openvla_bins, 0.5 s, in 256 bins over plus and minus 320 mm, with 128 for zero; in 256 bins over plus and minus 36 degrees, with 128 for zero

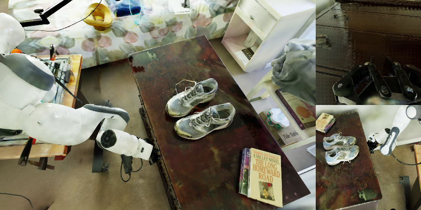R 0 255 895, 55 38 75, -32 -73 61, 33. Camera 731, -1 -46 -89

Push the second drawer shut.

124 128 125 128 128 128 209
